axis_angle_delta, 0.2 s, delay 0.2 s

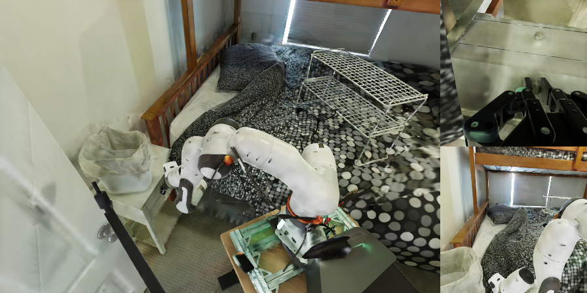R 523 459 -127, 51 31 -80, -71 68 -19, 19. Camera -297 464 970, 64 -27 -72, -39 -92 0

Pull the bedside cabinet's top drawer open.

position: -3.0 -3.3 0.0; rotation: -0.50 0.83 -0.24 4.1; gripper: 0.0
